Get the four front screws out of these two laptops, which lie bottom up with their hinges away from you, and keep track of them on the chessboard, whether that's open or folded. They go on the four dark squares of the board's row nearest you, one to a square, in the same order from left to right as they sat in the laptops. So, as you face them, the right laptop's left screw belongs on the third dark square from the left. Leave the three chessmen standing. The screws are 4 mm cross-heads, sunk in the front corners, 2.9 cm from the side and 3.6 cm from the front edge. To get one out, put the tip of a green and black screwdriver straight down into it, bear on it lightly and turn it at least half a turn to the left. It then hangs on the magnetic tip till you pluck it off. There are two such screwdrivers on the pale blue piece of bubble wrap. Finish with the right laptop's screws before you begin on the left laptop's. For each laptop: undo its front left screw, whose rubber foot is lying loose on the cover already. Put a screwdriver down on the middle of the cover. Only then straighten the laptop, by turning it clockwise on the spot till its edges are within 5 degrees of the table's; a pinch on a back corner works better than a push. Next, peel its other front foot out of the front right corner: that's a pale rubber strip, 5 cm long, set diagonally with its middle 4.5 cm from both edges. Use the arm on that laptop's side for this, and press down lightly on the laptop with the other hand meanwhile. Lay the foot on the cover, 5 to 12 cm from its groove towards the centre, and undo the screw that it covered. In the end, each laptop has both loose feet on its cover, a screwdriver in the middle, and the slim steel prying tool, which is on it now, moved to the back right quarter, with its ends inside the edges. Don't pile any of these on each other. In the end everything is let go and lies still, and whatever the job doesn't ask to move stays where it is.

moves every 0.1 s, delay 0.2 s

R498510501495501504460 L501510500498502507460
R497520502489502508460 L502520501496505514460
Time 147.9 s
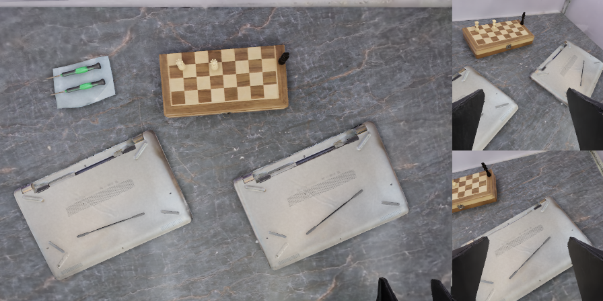C592 R572618198506519598598517491090 L455611183550504586584475452089

R495538507478506514460 L498538506492507527460
R493553511469509518472 L496549509489510536472
R491560513462513521477 L491556512485514543477
R490559513459516523489 L489554512483518544489
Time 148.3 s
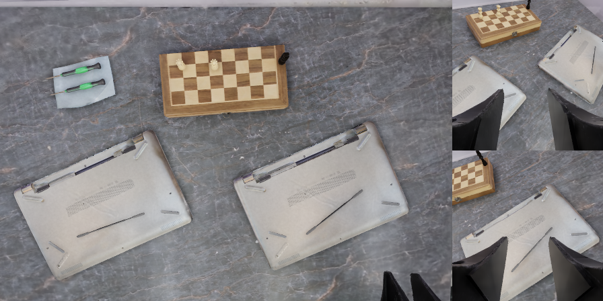C592 R571626199507532595597521486041 L454619185549518585587484453041

R489554511459519524500 L484551512482521544500
R489551510460521523500 L482549512481524542500
R487548507460523522500 L480546511480527540500
R486546505460523521500 L477543512479529538500
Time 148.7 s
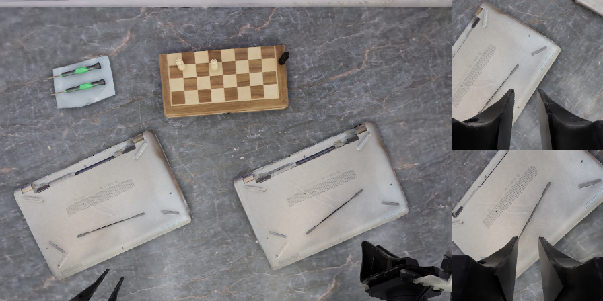C592 R569649203512572568589523461024 L449640191540559570583508445025

R487541507462523518500 L475541513477531535500
R487540508463523516500 L473538513476531533500
R490533507471518512500 L472535516476530530500
R492526507478514509500 L472533516476529527500
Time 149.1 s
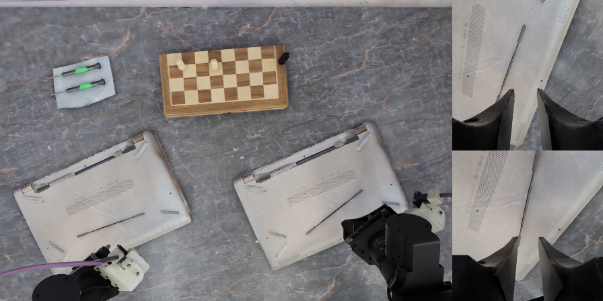C592 R565667206509595528575512435024 L442657195525589538562515423025

R496514502488509505500 L477527514481523521500
R498505501493505502500 L482522512486517515500
R500498499497503501500 L489511507492510508500
R500495499498502500500 L495503505496505504500
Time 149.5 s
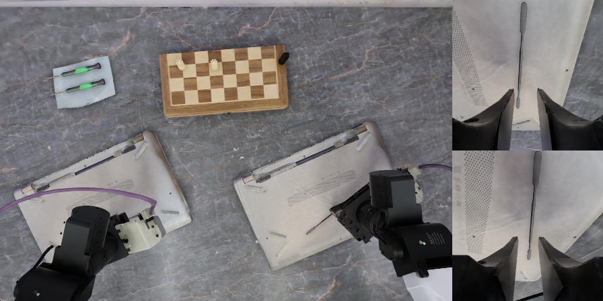C592 R563678208504600506566502425024 L435672200506600506538503407025

R500495499 L497496503499503501500
R501495499 L499493503
R501495499 L499492503
R501495499 L499492503
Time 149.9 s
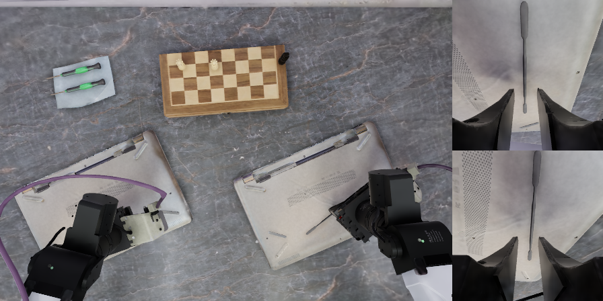C592 R563678208504600506565502424024 L434675201503600502534501406025

R501496499 L499492502
R501498498 L499492502
R501500498 L499493502
R500500498 L499495500
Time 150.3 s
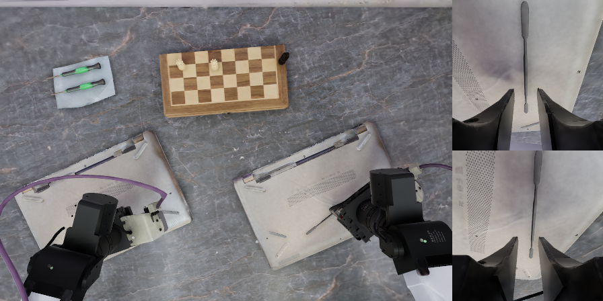C592 R563677208504600506565502424024 L434675201503600502533501406025

L500497498
L500498498
L501498499
hold
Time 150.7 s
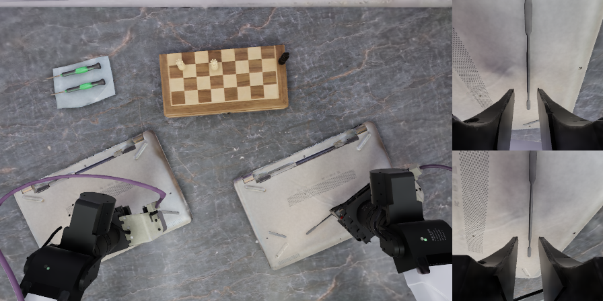C592 R563677208504600504564500423024 L434673202503600502533501406025

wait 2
R500502502 L501501502
R500504503502501500500 L501503503502499499500
R500509503 L501508503
R500514503 L501513503
R501518500 L500517501
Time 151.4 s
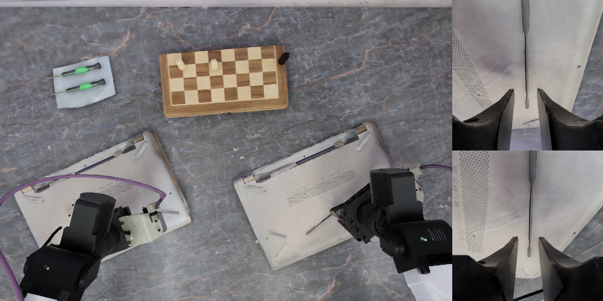C592 R563677208504600504564501423024 L433673201503600502533501406025

R501521496 L499521498
R501519493498500500500 L498521493497499501500
R501516493497500500500 L497520492496499501500
R501512494 L497517492496499501500
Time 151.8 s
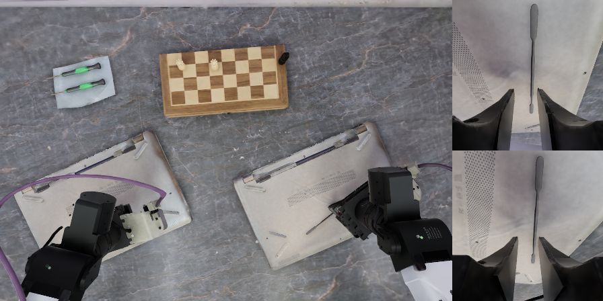C592 R563679209504600506564502423024 L434675203503600505533503406025

R501510494 L497516492496499501500
R501509494 L497515492496499501500
R501508494 L497514492496499501500
R501508494 L497514492496499501500
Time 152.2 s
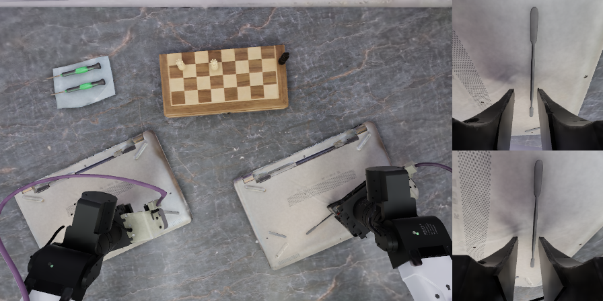C592 R563681209504600505564501423024 L434676203503600505533503406025

R501508494 L497514491496499501500
R501507494 L498512492497499501500
R501505497 L499507496
R500502499
hold
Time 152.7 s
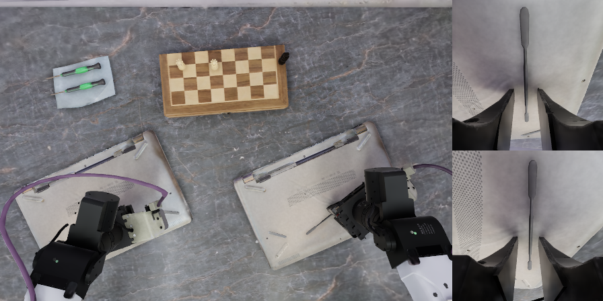C592 R563683207504600503563500423024 L433679201503600501533500406025

hold
R500501500500500500476 L501500501500499500475
R500501500500500500476 L500500501500499500475
R501501498500500499485 L500500500500499500485
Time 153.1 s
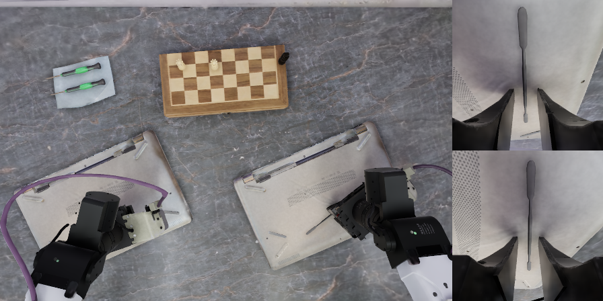C592 R563683208504600504563501423020 L433679201503600502533501406020

R501501498
R501501498
R501501498
R501497495498500499498 L499496495498500500497
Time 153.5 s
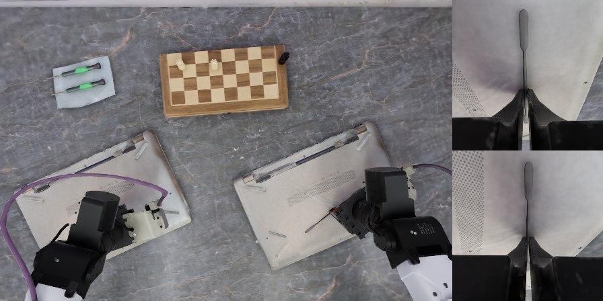C592 R563683208503600504563501423003 L433679201502600502533501406004

R501493492497500499498 L499492492497500501497
R502484492497502499498 L499482494496501501497
R502474493496504499498 L499473496497502500497
R506469505497514499498 L505468510498507500497
R508464524501522499498 L512467526501512499497
R516469546504535499498 L519474543501519499497
R521479556502544499498 L524485551500524499497
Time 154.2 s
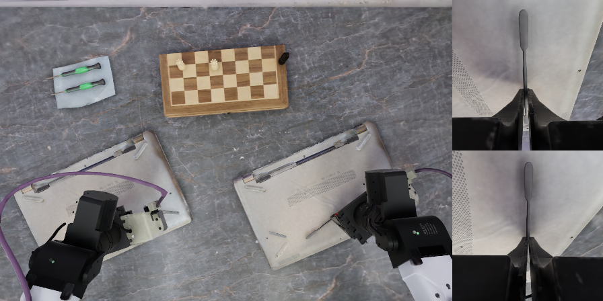C592 R563680206504600499559497420003 L433674202502600500532499405004

R524489558501546499498 L528493555499526500497
R524492558501545499498 L530494555499527499497
R519493549502535499498 L528495547501522499497
R515494541504526499498 L523497539502518498497
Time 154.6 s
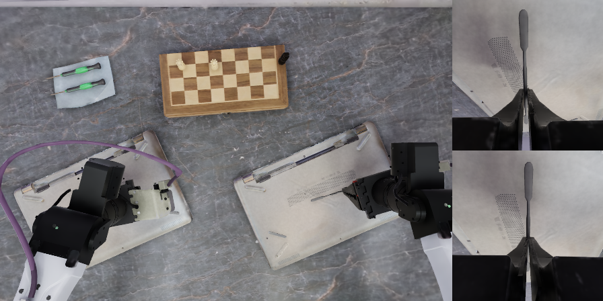C592 R568676223504600500526499403003 L438672219502600501516500401004

R509500525503515499498 L516503521502512499497
R505504515503508499498 L512506511501508499497
R503505511503504499498 L510508505501505499497
R503507510503502499498 L509510503501505498497
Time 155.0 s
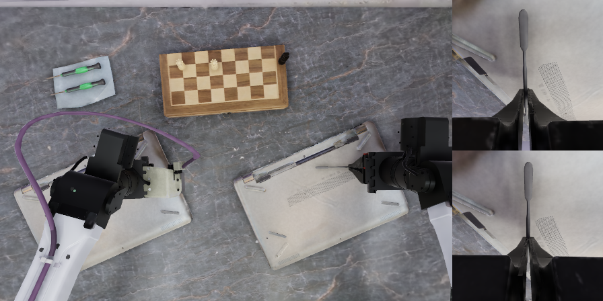C592 R572678233505600499502499400003 L443674231502600501504501400004

R503507505 L508509501501504499497
R502507501500501500498 L507509497499504499497
R502502502 L506506496499504499497
R503498504 L506503497499504499497
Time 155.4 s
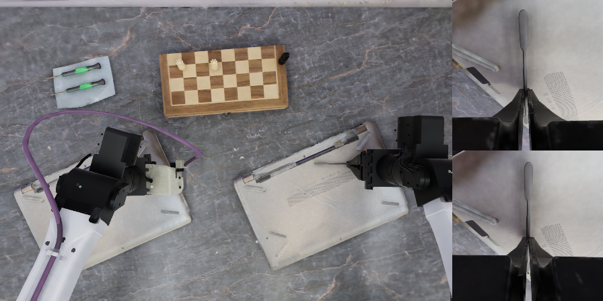C592 R572681234505600500500500400003 L443677232503600502503502400003

R503497504 L506501497499504499497
R502497504 L507499498499504499497
R502497504 L507499498499504499497
R502497504 L507499498500504499497
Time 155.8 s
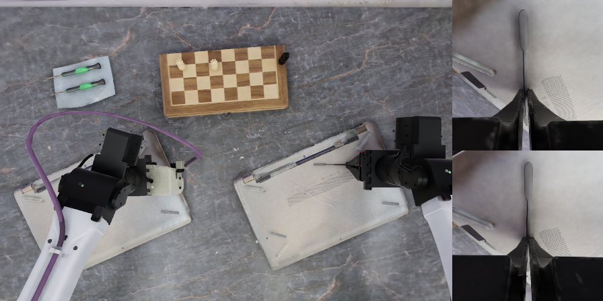C592 R572682234505600500500500400003 L443678232502600501503501400003

R502497504 L507499499500504499497
R502497504 L505499499500503499497
R502497504 L503499499
R501497504
R500497504
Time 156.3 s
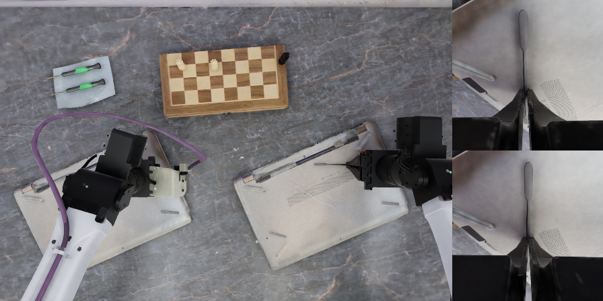C592 R572682234505600500500500400003 L445678231503600501499501400003

R500497504
R500497503
R500498501
hold
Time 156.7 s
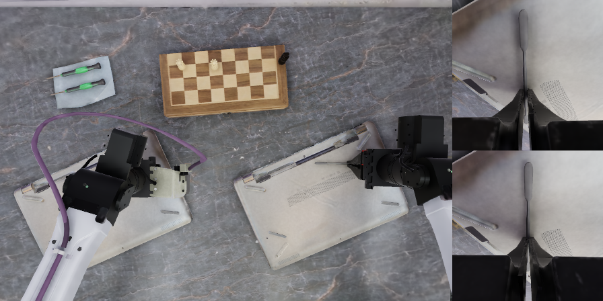C592 R572682235505600500499500400003 L445678231503600501499501400003

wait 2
R499499500500500499522 L500499500500499500521
R499499500500500499522 L500499500500499500521
R500499500500500500519 L500499500500499500519
hold
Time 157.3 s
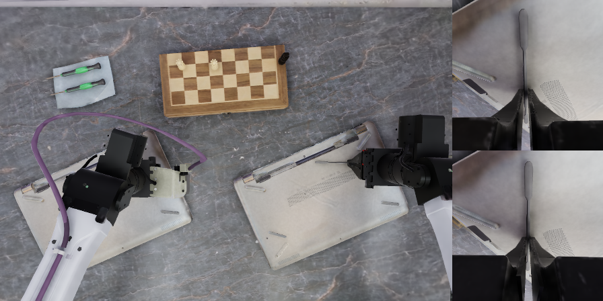C592 R573682235505600501499501400014 L445678231503600501499501400013

hold
R498499500
hold
R499497498 L499496498
R499495496499500500500 L498493496499500500500
R499489495 L499485497498501499500
R499483495498500500500 L500477498498501498500
R500478496 L498471513501501490500
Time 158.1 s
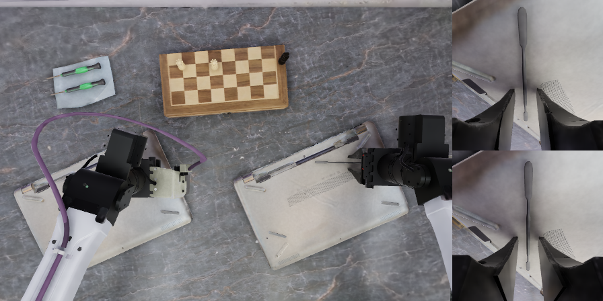C592 R573682235505600500499500400024 L445678231503600499499499400023

R500476497 L494469528504501484500
R500480497500500500500 L483472548508500474500
R500484497 L470477564510497468500
R500488497 L463486572512497464500
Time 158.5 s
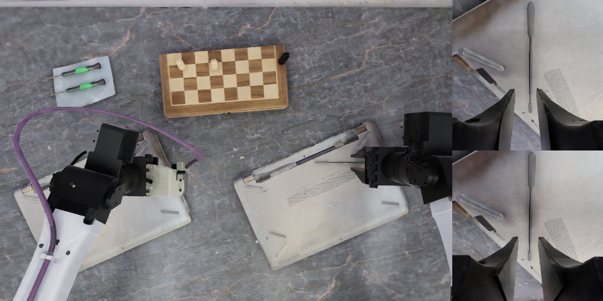C592 R573677236505600500499500400024 L445671235512599502499502400023

R500489497 L463495574512497462500
R500492496 L465501571514499462500
R500493496 L465499571517498463500
R500493497 L469504560516499470500
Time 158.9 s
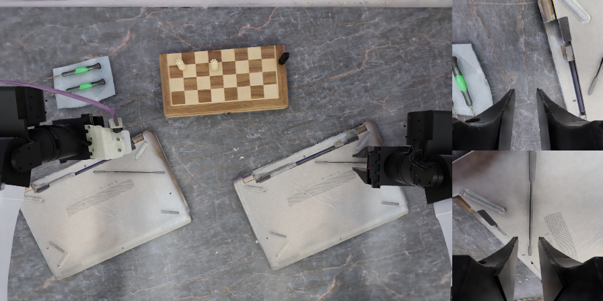C592 R573675236505600500499500400024 L429667256540590518512514402023

R499493497 L473508550514499476500
R500493498 L486509530509500485500
R500493499 L494508517505501491500
R500494499 L502503506503502495500
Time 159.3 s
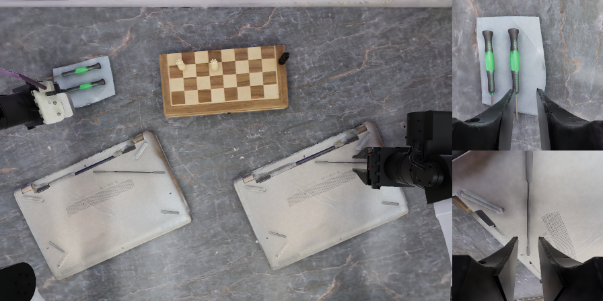C592 R573675235505600499499499400024 L414670274559574533523524406023

R500497500 L502497506504502497500
L502497504503502497500
L501498504503502498500
R500502500 L501498504503502498500
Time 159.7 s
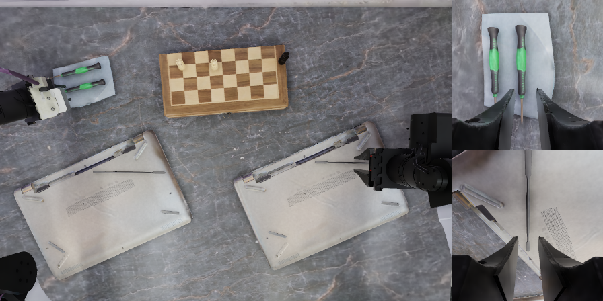C592 R573673235505600500499501400024 L414673276562571534524523406023

R499502500 L501498504503502498500
R500502500 L501499504503501498500
R500502500 L500500503
R500502500 L499501502
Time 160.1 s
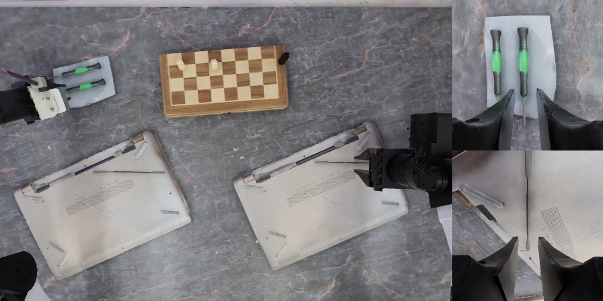C592 R573673235505600500499501400024 L414672276563570534523525406023

R500502500 L499502501
L500503500
L500503500
R500502500 L500504498
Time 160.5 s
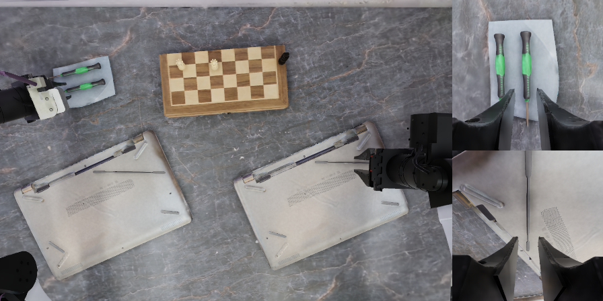C592 R573673235505600500499501400024 L414671277564569535523526406023

L500503498
L499502497
L499499499
hold
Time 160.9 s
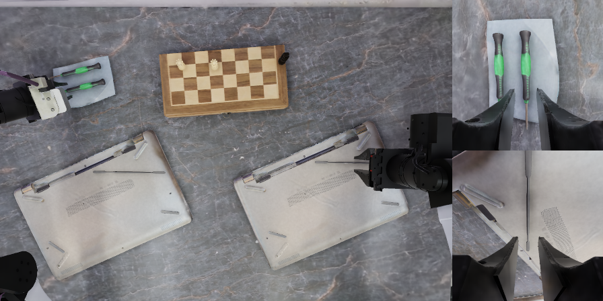C592 R573673235505600500499501400024 L415672277564569535523526406023

hold
L500500500
L499502501
L498506502
L497510504
L497515505
L497518507
L497517507
L497513508
L497507508
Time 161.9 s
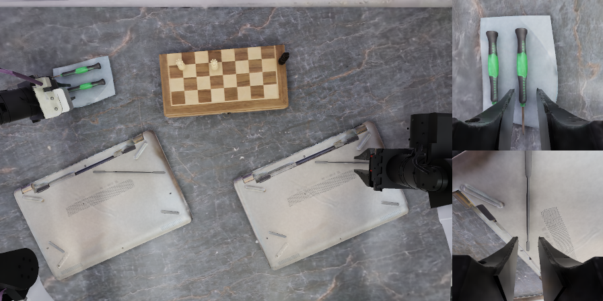C592 R573673235505600500499501400024 L415677277564569533523524406023

L497505507
L497505505
L498505503
L498505502
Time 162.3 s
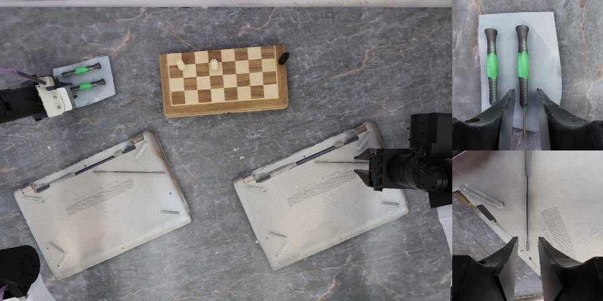C592 R573673235505600500499501400024 L414678278564569534523525406023

L498506501
L498506501
L498506501
L498505500
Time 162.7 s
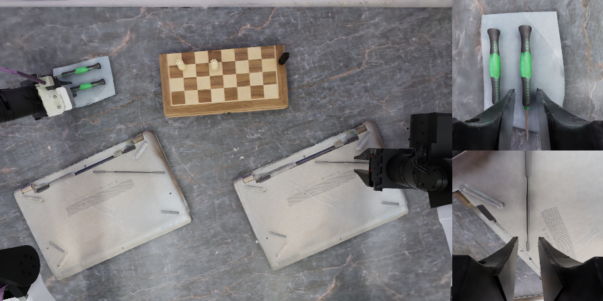C592 R573673235505600500499500400024 L414678279564569535523526406023

L498502500
L498500501
L499500500
R499500500501500500510 L499500501500500500477
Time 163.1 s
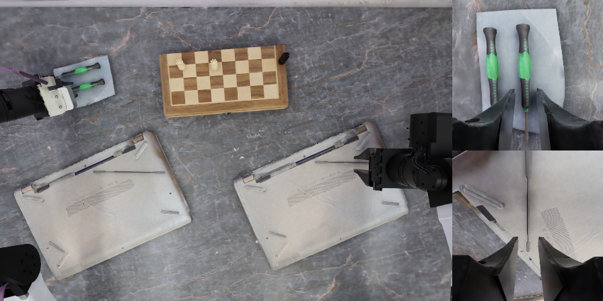C592 R573673235505600500499500400024 L414680279564569534523526406023

R500500500501500500510 L499499500500500499477
R500500499500500500507 L499499500500500499485
R500500498 L499498501500500500491
R499500498 L499498501500500500491
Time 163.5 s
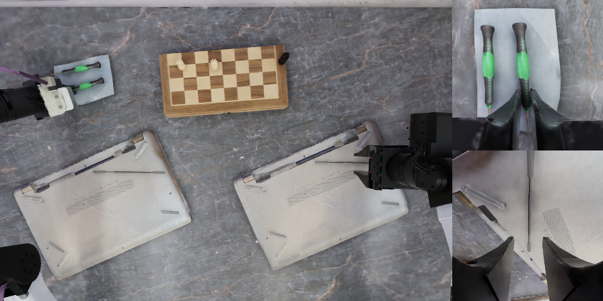C592 R573674235505600501499501400034 L414680279564568534523526406009

R499500498 L499498501500500500491
R494498505505493501500 L500496498499500500491
R489496512510486502500 L501493495498500500491
R475491520519473503500 L501486493
